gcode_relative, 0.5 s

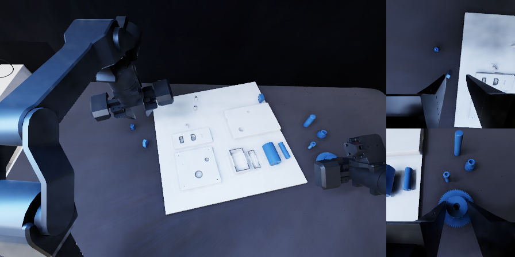R 331 -268 42, 61 12 -78, 18 -98 -1, 29. L 418 244 117, 12 4 -99, 32 -95 0, 32. Camera 118 70 538, 52 6 -85, 5 -100 -4

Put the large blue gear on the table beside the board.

T1 G91 G1 X0.1 Y-0.4 Z-8.5 A0.0 B-0.1 C0.0 S19.2
